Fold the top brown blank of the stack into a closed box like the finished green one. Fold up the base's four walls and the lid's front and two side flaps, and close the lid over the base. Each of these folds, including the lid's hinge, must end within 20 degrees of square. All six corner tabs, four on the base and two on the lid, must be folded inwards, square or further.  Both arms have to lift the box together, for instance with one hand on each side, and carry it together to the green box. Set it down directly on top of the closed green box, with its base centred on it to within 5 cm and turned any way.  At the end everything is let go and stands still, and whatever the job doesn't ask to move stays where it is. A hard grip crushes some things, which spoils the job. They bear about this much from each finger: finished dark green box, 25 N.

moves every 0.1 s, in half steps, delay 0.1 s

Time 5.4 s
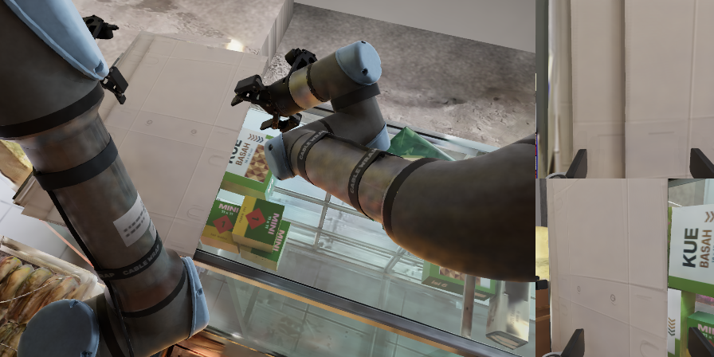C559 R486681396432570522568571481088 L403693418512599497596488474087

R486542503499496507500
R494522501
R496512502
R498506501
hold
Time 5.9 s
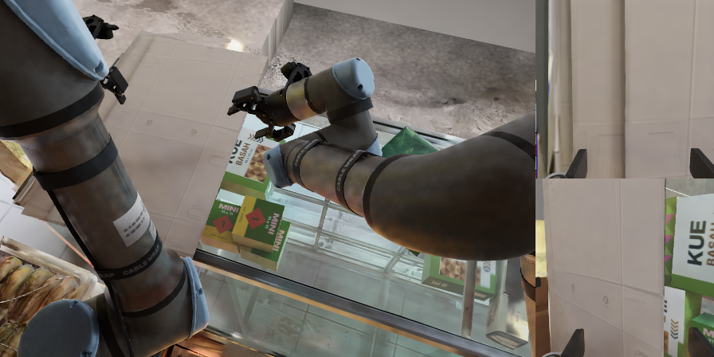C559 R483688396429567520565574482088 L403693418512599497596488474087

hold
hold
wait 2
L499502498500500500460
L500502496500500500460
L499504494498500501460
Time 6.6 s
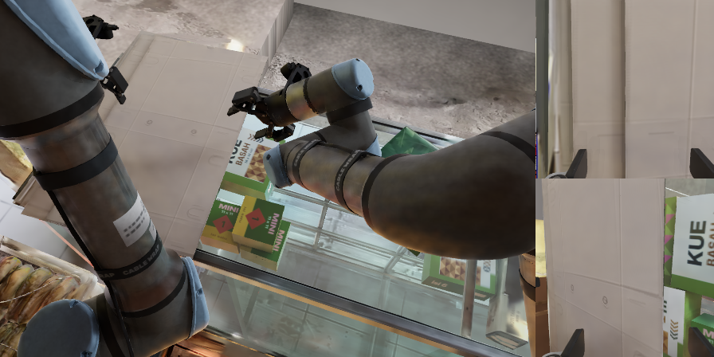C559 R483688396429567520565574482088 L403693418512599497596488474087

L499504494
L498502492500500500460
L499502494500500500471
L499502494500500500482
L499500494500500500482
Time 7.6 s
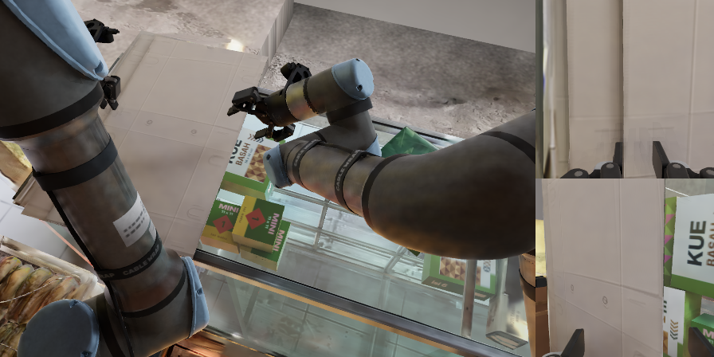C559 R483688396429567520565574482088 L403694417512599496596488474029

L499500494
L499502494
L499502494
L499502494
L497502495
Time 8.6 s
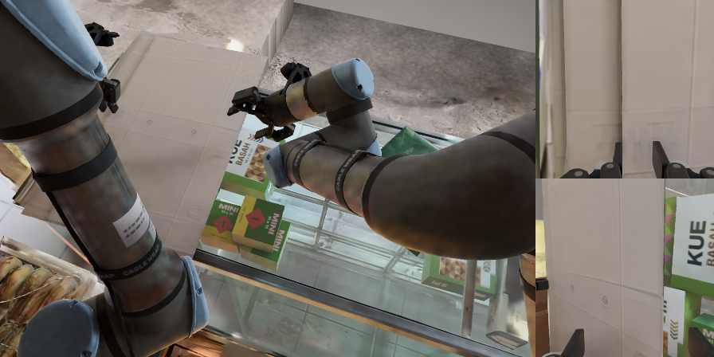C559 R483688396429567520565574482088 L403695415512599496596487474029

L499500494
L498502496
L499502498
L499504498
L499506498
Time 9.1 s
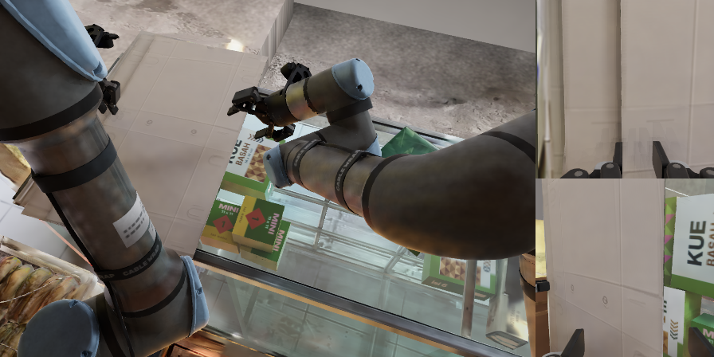C559 R483688396429567520565574482088 L403695414512599497596488474029

L498506501
L498508501
L500508500
L500510500
L499510498
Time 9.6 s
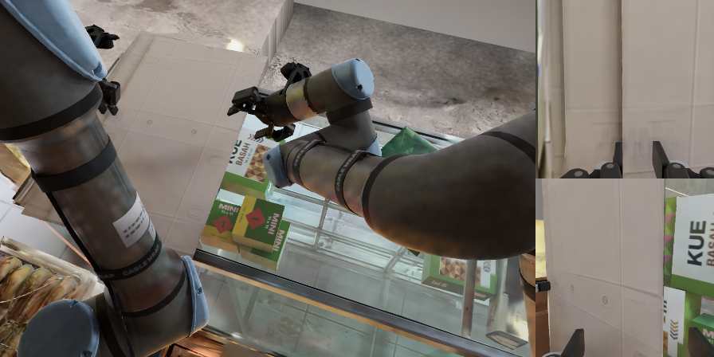C559 R483688396429567520565574482088 L403696414512599497596488473029

L499510498
L500510500
L500510500
L500510500
L500510500
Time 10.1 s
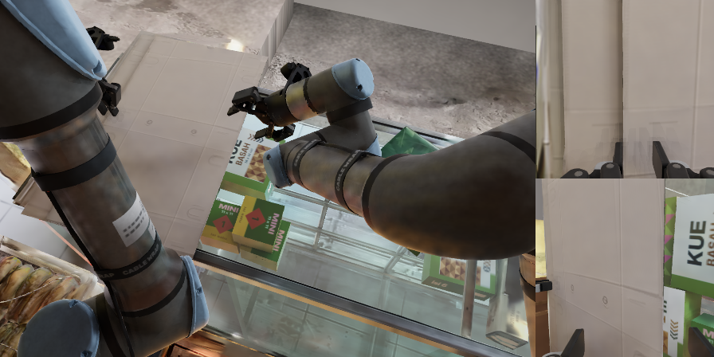C559 R483688396429567520565574482088 L403697414512599497596488473029

L500510500
L500510500
L501510497
L501510497
L501510497
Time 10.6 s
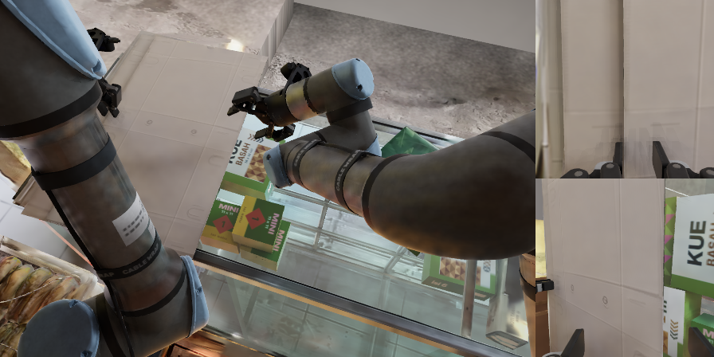C559 R483688396429567520565574482088 L403698414512599497596488473029

L500510500
L500510500
L500512500
L500512500
L500510500
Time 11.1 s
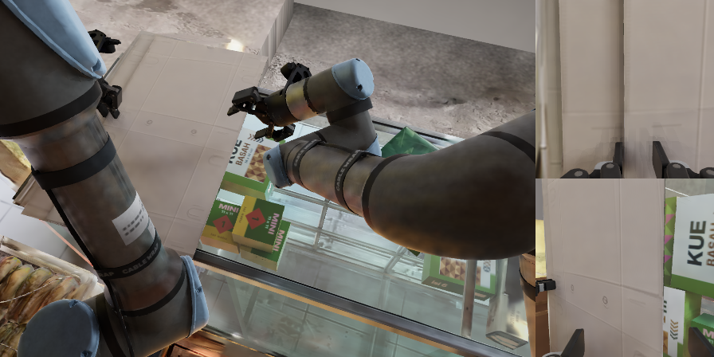C559 R483688396429567520565574482088 L403699414512599497596488473029

L500510500
L500510500
L500510500
L501510497
L500500500
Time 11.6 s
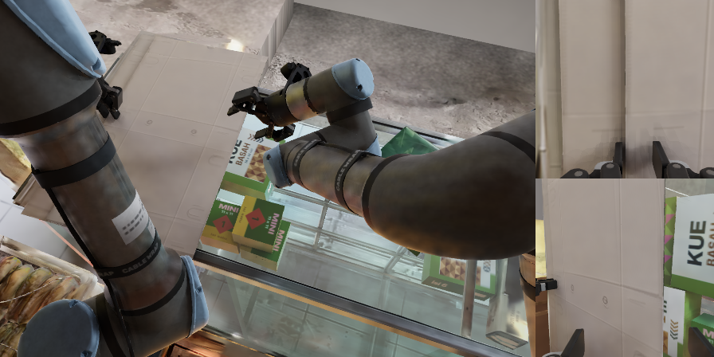C559 R483688396429567520565574482088 L403700414512599497596488473029

hold
L500498500
L500496500
L500494500
L500496500
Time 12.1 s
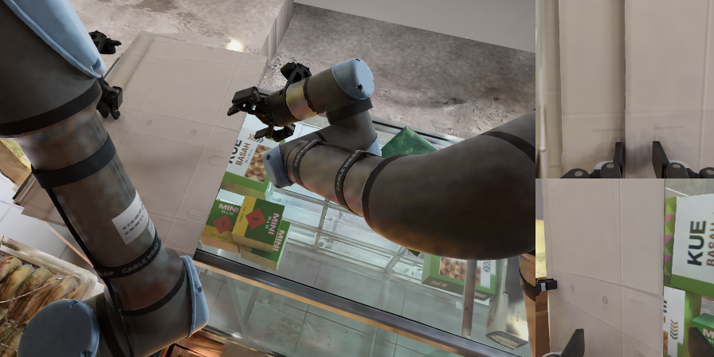C559 R483688396429567520565574482088 L403700414512599497596488474029

L500496500
L498496501
L499496503
L499496503
hold
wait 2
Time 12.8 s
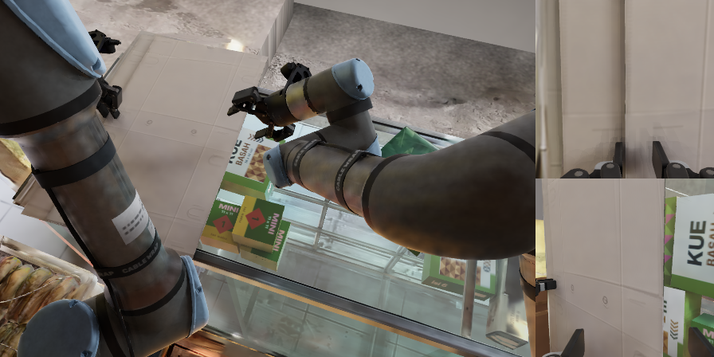C559 R483688396429567520565574482088 L403699414512599497596488474029

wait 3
L502502499502500504500
hold
L504502498503500505500
L505504497504500507500
L505504497504500507500
L504502498502500508500
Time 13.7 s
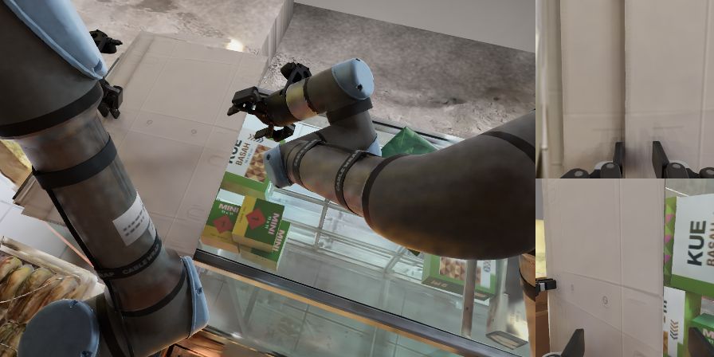C559 R483688396429567520565574482088 L403699414510600498596490473029

L504502498502500508500
L504502498502500508500
hold
hold
hold
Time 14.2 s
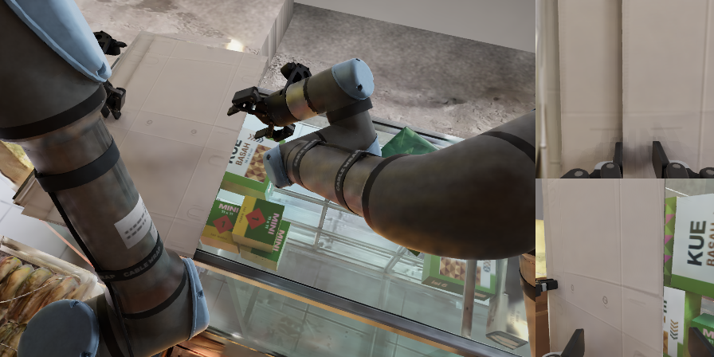C559 R483688396429567520565574482088 L403700414505600499596495473029

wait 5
L503500501
L504500500
L506500499
L508500498
L508500498
L508500498
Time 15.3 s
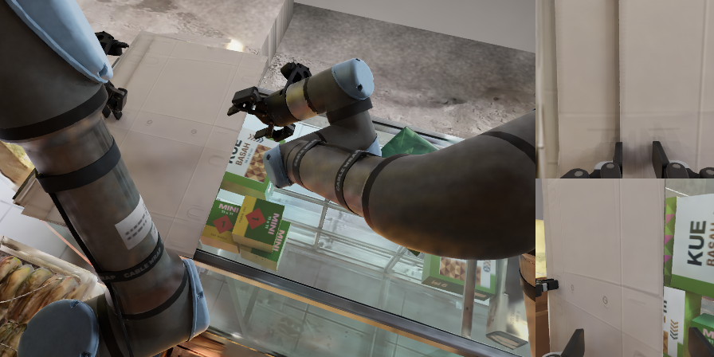C559 R483688396429567520565574482088 L404700414505600499596495473029

L506500499
L506500499
L508500498
L508500498
L505500497
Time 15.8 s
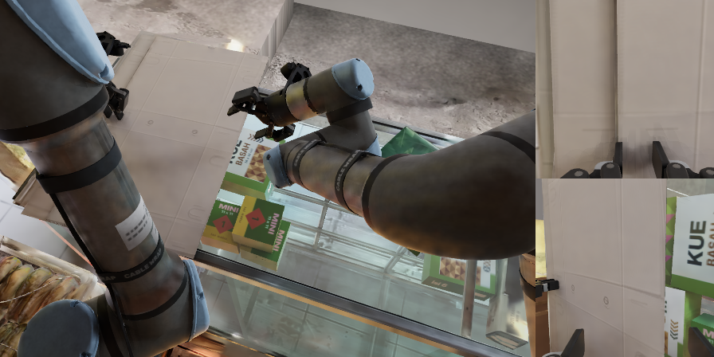C559 R483688396429567520565574482088 L405700414505600499596495473029

L506500499
L506500499
L508500498
L506500499
L504500498
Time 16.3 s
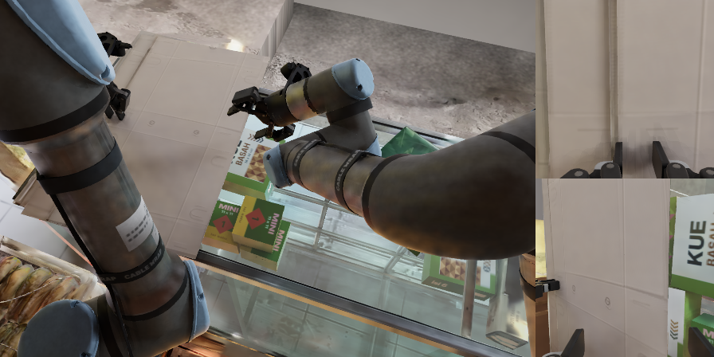C559 R483688396429567520565574482088 L406700413505600499596495473029

hold
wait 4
R499504498 L501498502498500492500
R499506494 L503498501496500484500
R498510492 L506498499495500485500
R497512490 L506500499496500488500
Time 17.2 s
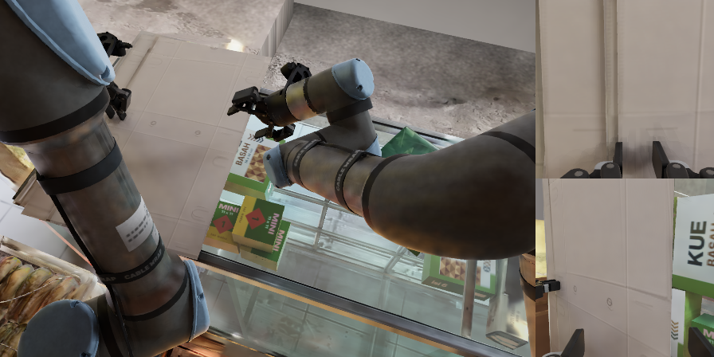C559 R483688396429567520565574483088 L407699413507600499596493473029

R498512492 L507502496496500493500
R498512492 L507502496
R498512492 L509502496
R498512492 L507502496
R498512492 L510502497
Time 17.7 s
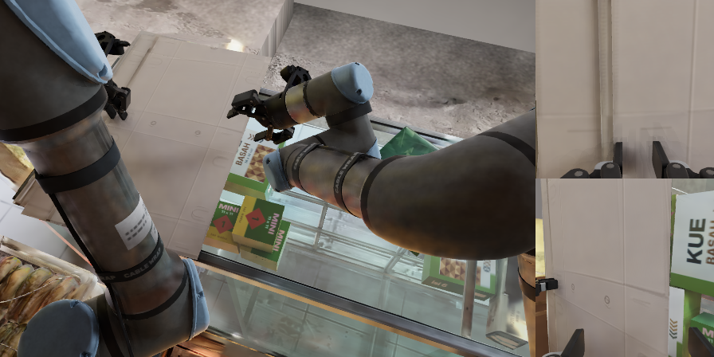C559 R483689395429567520565574483088 L408699413511599497596489474029

R498512492 L512502496
R498512492 L512502496
R498510492 L509502496
R498510492 L509502496
R498510492 L509502496
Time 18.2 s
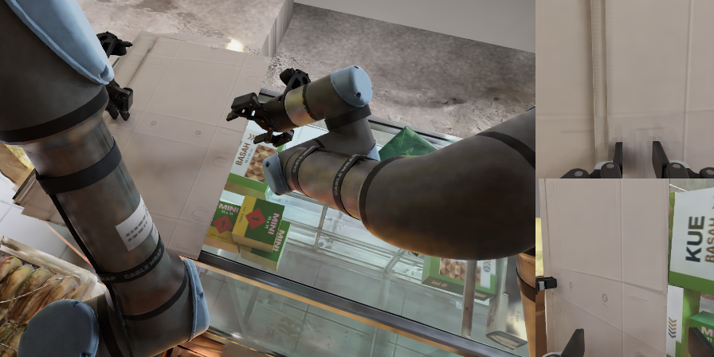C559 R483690394429567520565574483088 L409699413511599497596488474029

R499510494 L509502496
R499510494 L510502497
R499510494 L508502498
R499510494 L505502497
R499510494 L504502498
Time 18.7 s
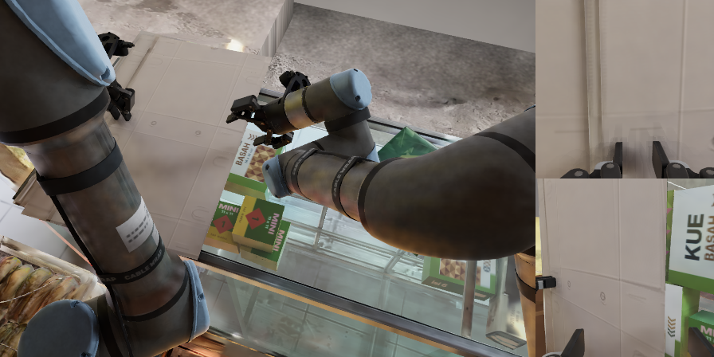C559 R483691393429567520565574483088 L411699412511599497596488474029

R499510494
R499510494
R499508494
R500506496
R500506496
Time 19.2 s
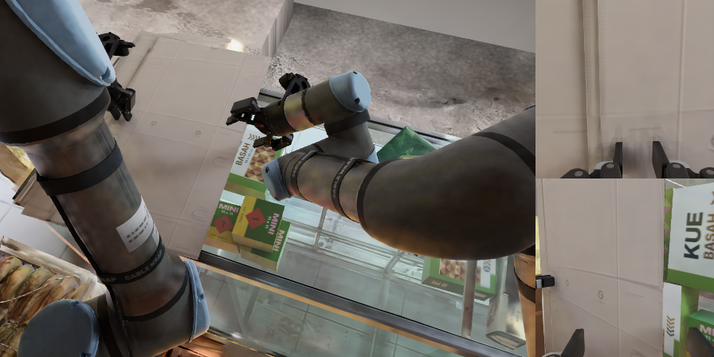C559 R482692392429567520565574483088 L411699412511599497596488474029

R499504498
R499504498
R499504498
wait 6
L502498499
L502496499
L497496499
L494496501501500502500
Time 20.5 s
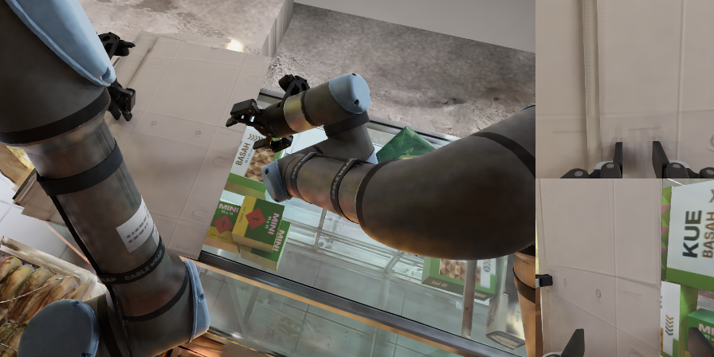C559 R482693392429567520565574482088 L411699412511599497596488474029

L488498504502500504500
L487498504503500505500
L484500504501500506500
L486500503501500506500
L486500503
